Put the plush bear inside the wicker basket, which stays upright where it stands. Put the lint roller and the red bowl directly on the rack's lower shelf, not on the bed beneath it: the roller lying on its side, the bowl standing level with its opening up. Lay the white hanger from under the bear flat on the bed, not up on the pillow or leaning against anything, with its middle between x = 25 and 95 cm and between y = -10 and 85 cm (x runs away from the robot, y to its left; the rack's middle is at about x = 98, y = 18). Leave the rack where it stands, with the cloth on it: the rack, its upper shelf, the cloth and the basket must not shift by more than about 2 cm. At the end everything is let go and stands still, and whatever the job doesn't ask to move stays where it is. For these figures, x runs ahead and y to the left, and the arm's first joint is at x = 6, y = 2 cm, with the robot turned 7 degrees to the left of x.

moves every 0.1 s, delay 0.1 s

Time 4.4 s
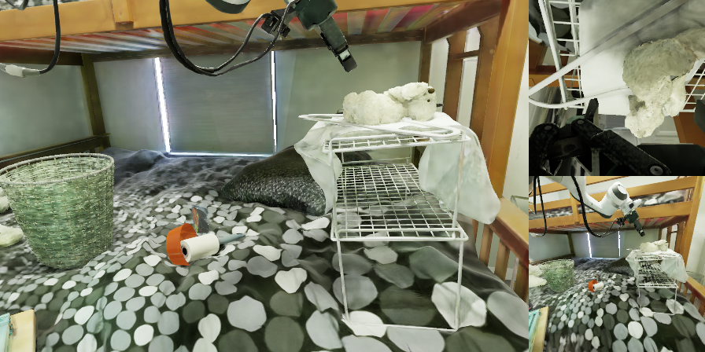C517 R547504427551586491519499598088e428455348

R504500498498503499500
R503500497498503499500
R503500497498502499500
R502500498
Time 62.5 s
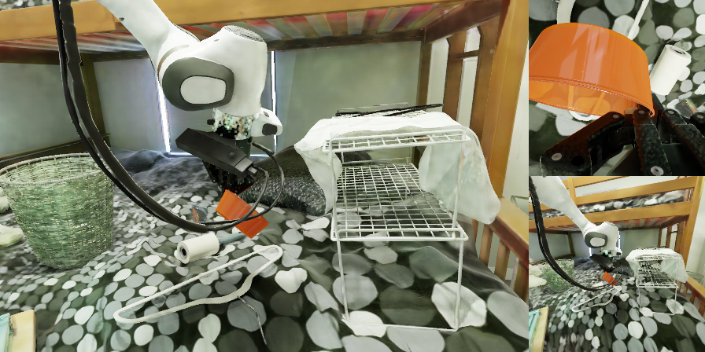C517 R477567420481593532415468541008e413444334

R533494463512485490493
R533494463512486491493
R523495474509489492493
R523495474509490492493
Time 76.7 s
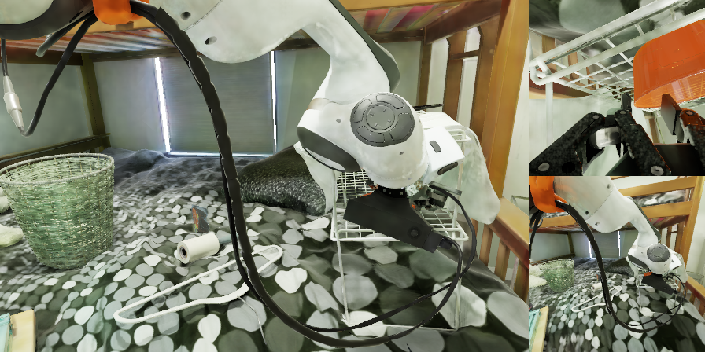C517 R571568407543559568422485561034e455474323

R513510508
R512509507
R512508506
R512507505
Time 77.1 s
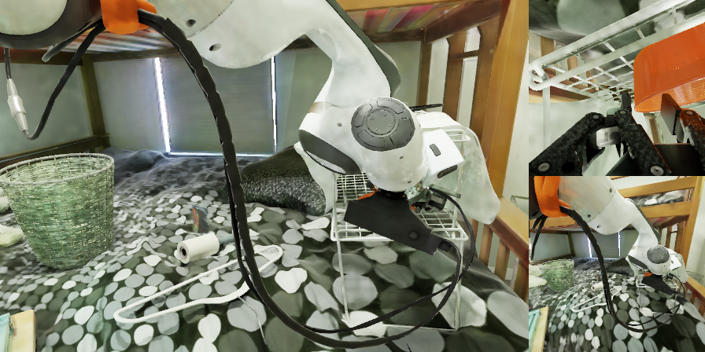C517 R571569407543559569423485561034e456475323

R511507505
R511507505
R509507505500501500467
R507505504500501500467
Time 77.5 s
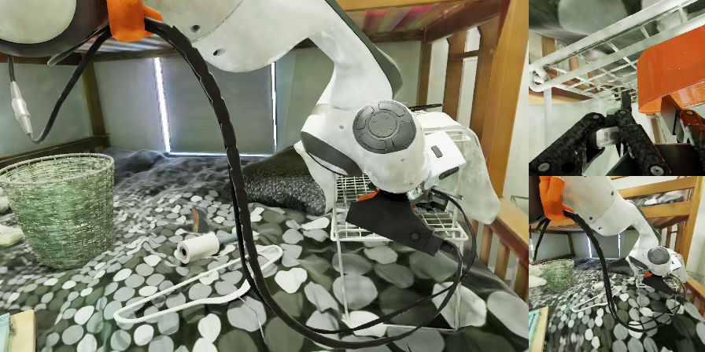C517 R573570408543559568423485562032e457476324

R504503502500500500470
R502500500500500500479
R500499499500500500488
R499498499500500501494
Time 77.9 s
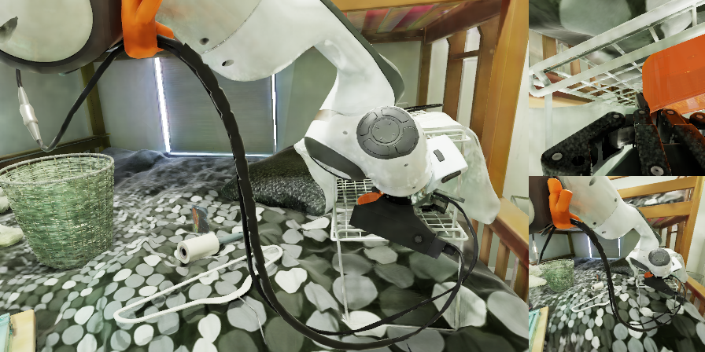C517 R575571409544558568423485562007e458479325

R498498499500500501494
R498498499500500500494
R498499499
R498499499
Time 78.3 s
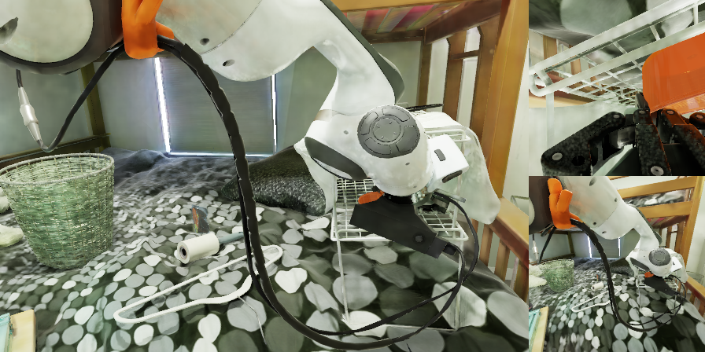C517 R575571409544559568423485562007e458479325

R498499499
R498499499
R498499499
R498499499
R498499499
R498499499
R498499499
R497499500
R497499500
R498499500
R499499500
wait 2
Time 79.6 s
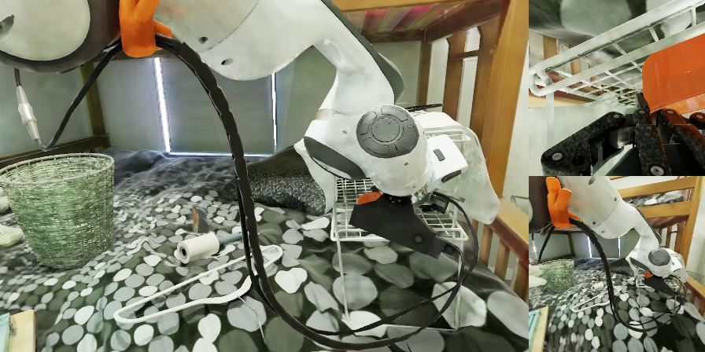C517 R574571409544559568423485562007e458478324

hold
hold
R497495506501501500494
R494491511502502500494
R492492517503500499494
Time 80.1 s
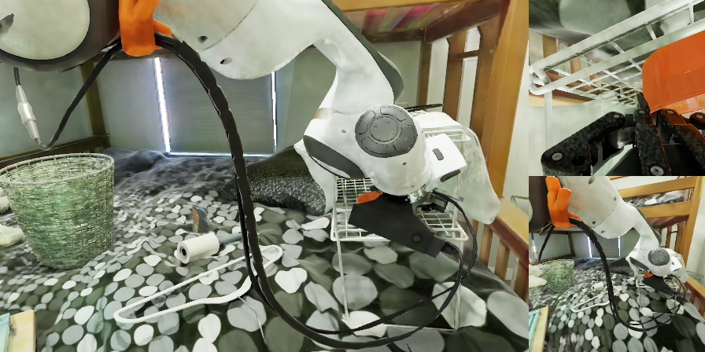C517 R574570409544558568423485563007e458478324

R491495521504498499494
R493499519504497498494
R495502517504496498494
R500504511503498499494
